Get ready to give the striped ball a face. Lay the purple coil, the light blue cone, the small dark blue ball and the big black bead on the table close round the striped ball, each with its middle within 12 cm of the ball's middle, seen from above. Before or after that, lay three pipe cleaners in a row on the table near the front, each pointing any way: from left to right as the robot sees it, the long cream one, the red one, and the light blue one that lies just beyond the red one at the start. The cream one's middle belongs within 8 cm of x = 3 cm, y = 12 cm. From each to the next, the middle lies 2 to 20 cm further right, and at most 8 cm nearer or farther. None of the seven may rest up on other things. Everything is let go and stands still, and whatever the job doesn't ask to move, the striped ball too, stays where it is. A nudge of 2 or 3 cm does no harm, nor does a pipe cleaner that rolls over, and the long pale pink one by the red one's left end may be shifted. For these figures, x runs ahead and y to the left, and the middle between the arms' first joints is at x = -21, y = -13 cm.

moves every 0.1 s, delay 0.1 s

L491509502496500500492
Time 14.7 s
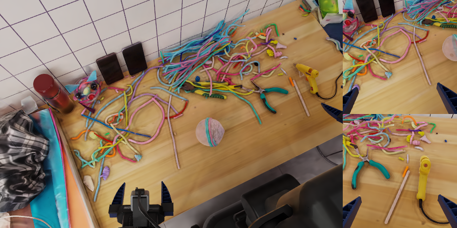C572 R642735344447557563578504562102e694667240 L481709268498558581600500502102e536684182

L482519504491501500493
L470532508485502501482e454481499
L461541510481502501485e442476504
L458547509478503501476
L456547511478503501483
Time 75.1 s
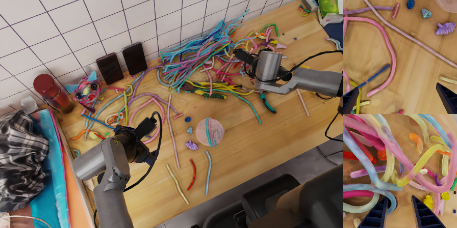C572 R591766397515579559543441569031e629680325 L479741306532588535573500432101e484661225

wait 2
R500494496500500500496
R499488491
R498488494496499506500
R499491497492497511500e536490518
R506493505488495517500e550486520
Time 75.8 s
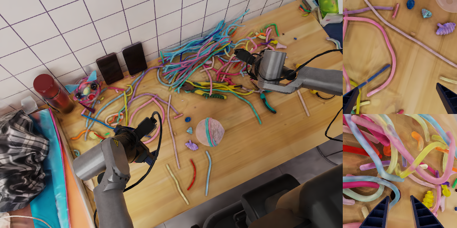C572 R590764394510583555545447572028e635680327 L479741306532588535573500432101e484661225

R507493509485492521500
R510498512485495522493
R509502514485497521493
R508507513486498519500
R508508516488499517500
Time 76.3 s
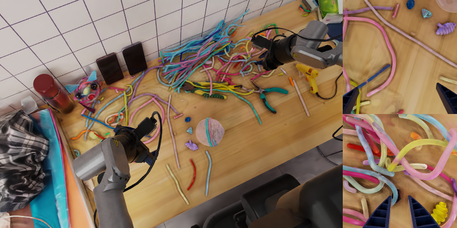C572 R592764396472592528547487587021e654674333 L479741306532588535573500432101e484661225

R506505511493500509500
R501499507499502503500
R496497502
R497498501
hold
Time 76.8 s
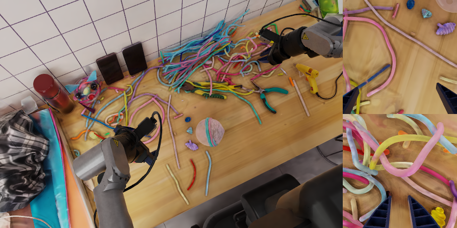C572 R594766399461590521547500588021e652674334 L479741306532588535573500432101e484661225

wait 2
R496500501
R492501500
R491501498
R494500496
R497501495
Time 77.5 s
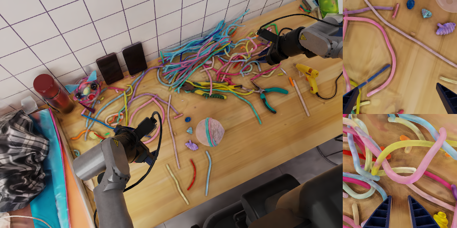C572 R592766399461590521548500588021e650674334 L479741306532588535573500432101e484661225

R498502494
R499504494
R498504494
R499505495
R499505496
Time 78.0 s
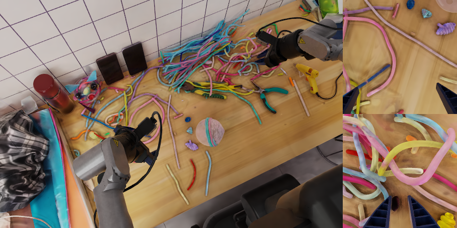C572 R591767397461590521548500588021e651675333 L479741306532588535573500432101e484661225

R500505497
R501506498
R501504498
R500502498
hold
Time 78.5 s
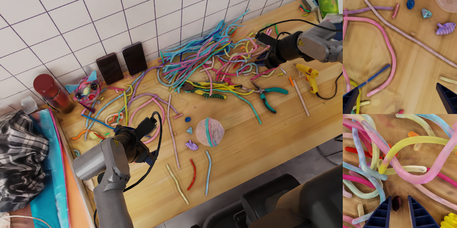C572 R591768396461590521547499588021e651675332 L479741306532588535573500432101e484661225

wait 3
R500502499
R500502499
R500502499499500500479
R500501500499500500479
R500501501500500500490
R501501500500500500490
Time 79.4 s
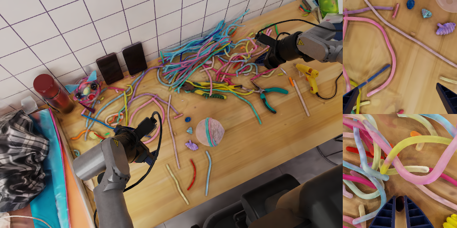C572 R590769396461590521547500588011e651675332 L479741306532588535573500432101e484661225

R501501500500500500490
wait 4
R505490497
R509481495
R508467494501498500490
R504460492500497500490
R488469474501496500490
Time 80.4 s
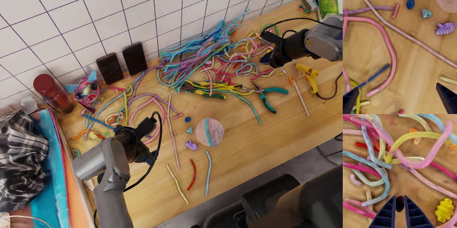C572 R594761393461590520547501588011e659674332 L479741306532588535573500432101e484661225

R474482456501496500490
R465495440500494501490
R467498442500494500490
R466500441499494500490
R464499442500495501490
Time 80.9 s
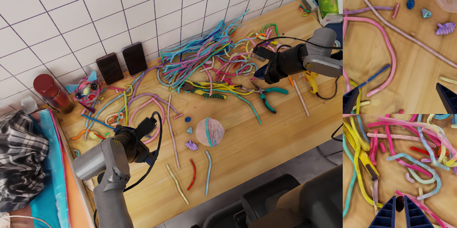C572 R582755371461590518542500591011e665676329 L479741306532588535573500432101e484661225

R465499442500495501490e486521485
R466499440499495501490e482522484
R465501441499496501490
R465503443500495501490
R471516460499495500490
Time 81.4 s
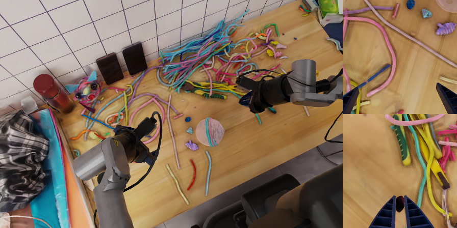C572 R565756344460590516536499593010e657685323 L479741306532588535573500432101e484661225

R478528479499495500490
R487527496
R491519500
R492512503
R493510503
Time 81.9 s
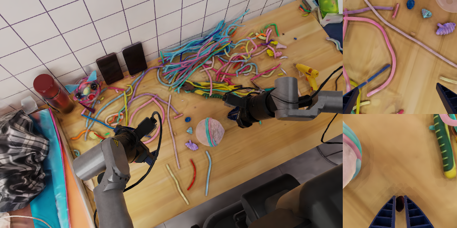C572 R557767336459590513532501595010e649689318 L479741306532588535573500432101e484661225

R495504501
R498500501
R498499501
R498499501
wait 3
R499499500500500500514
R499499500500500500514
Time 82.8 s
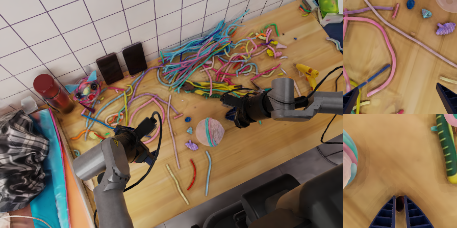C572 R556769337459590513531500595011e647689318 L479741306532588535573500432101e484661225

R500499500500500500511
hold
hold
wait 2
R504491498
R508482497
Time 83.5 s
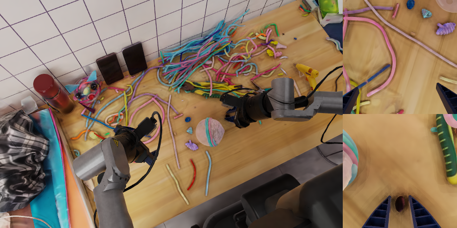C572 R556768336459590513531500595023e648689318 L479741306532588535573500432101e484661225

R515468498501500501508
R520459500501500502508
R532461506501500503538
R542467513501500503534
R546475516501501501540
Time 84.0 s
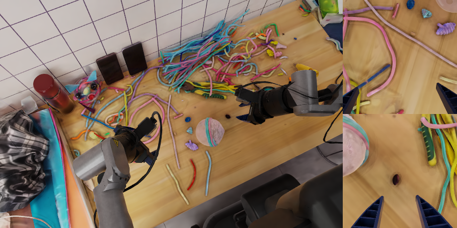C572 R567752336457589514531500595051e660685321 L479741306532588535573500432101e484661225

R540478515501501501532
R527485510501500501531
R519491508501500501517
R508495503501500501507
R504498502
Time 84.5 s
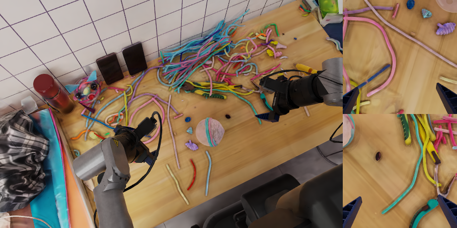C572 R582744341456588515531500595101e676678322 L479741306532588535573500432101e484661225

hold
hold
hold
hold
hold
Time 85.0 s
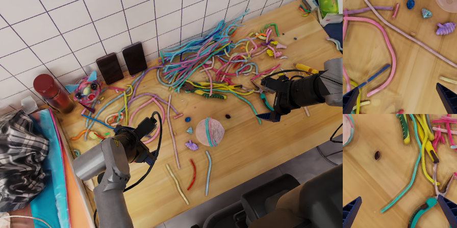C572 R582743341455588515531499595101e677677322 L479741306532588535573500432101e484661225

hold
hold
hold
hold
hold
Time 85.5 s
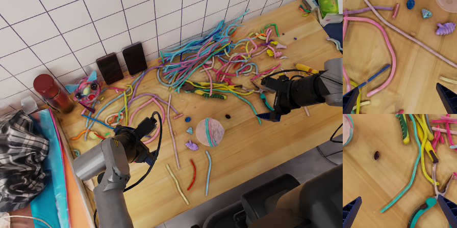C572 R582743341455588515531499595101e677677322 L479741306532588535573500432101e484661225

hold
hold
hold
hold
hold
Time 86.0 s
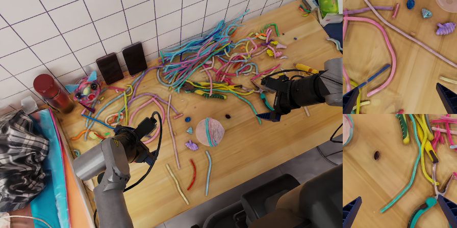C572 R582743341455588515531499595101e677677322 L479741306532588535573500432101e484661225

done
